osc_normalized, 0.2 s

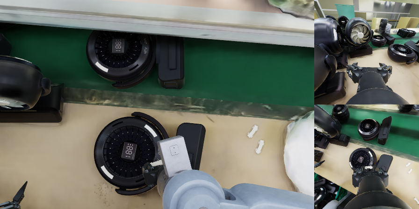R 343 -26 154, 23 21 -95, 35 -93 -12, 39. L 290 334 107, 77 -20 -60, -25 -97 1, 103. Camera 304 -30 993, 21 2 -98, 8 -100 0

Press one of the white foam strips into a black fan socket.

[-0.044, 0.233, -0.019, -0.131, 0.039, 0.148, 0.46, 0.000, 0.000, 0.000, 0.000, 0.000, 0.000, -1.00]
